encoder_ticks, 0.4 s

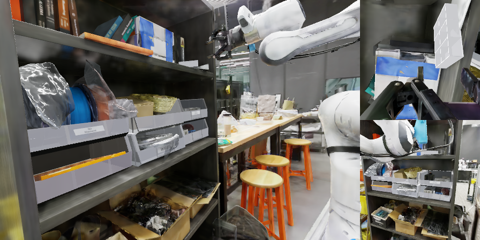R joints 32 -59 -44 -149 -54 180 -78, 490 -71 840, 97 19 -15, -13 -12 -98, 54. Camera -25 541 624, 76 -64 -11, -65 -76 -5
2407,1380,1546,348,1437,4100,1157,54

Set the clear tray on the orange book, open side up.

2383,1468,1492,313,1445,4266,1181,54
